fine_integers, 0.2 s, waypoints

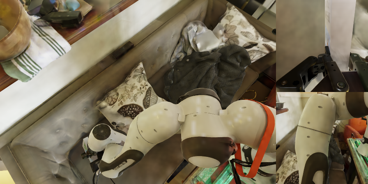R 502 551 179, 5 39 -92, 15 91 39, 27. Camera 322 371 1122, 29 -26 -92, -66 -75 0
50213,55115,17887,2387,30531,6302,2691

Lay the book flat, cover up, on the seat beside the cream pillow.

50957,56445,13929,2305,30271,6570,18
